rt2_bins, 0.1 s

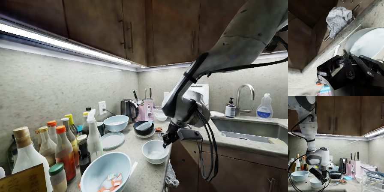R 577 28 201, 35 21 -91, 20 93 29, 6. Camera 260 403 572, 79 -59 -15, -60 -80 -5

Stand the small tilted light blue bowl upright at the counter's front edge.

0 128 128 127 128 127 128 255
